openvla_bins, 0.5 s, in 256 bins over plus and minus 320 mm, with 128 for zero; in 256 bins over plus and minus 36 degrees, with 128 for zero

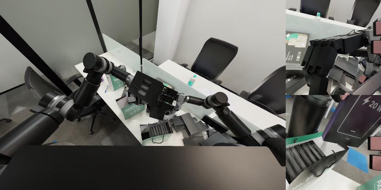R 118 106 623, -68 36 -64, -68 2 73, 69, tips -37 87 162, 5 173 196, -23 183 161, -21 201 132. L 72 30 542, 19 92 35, -98 21 -2, 73, tips -31 -94 160, 3 -184 190, -21 -194 156, -19 -212 127. Base. Camera 947, 0 -59 -80

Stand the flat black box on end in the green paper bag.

128 128 128 128 128 128 223 128 128 128 137 138 136 147 144 140 146 144 139 128 128 128 128 128 128 150 128 128 127 128 128 128 128 129 128 128 128 128 128 128 128
